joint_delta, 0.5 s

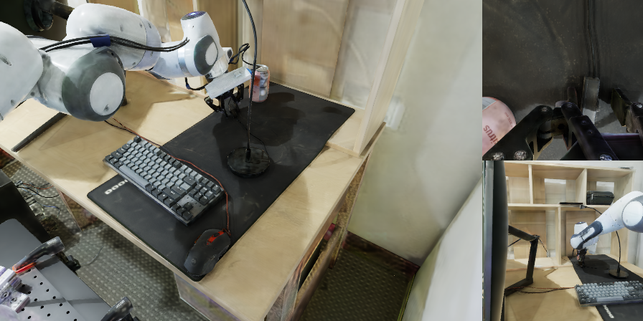R joints 8 73 4 -45 -19 131 -40, 843 104 8, 26 -16 -95, -81 50 -30, 40. Camera 96 -487 614, 61 45 -66, 59 -81 0

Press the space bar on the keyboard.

R503415496400498511514499
